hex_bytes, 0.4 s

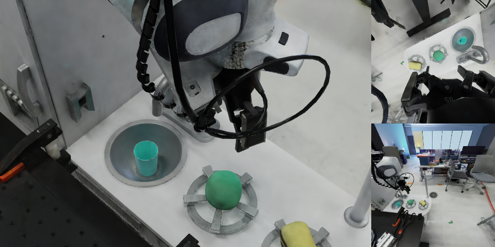R 65 653 506, 0 100 0, -41 0 91, 87. Camera 885, 0 79 62, 100 0 0

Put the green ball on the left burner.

802805802800800800014
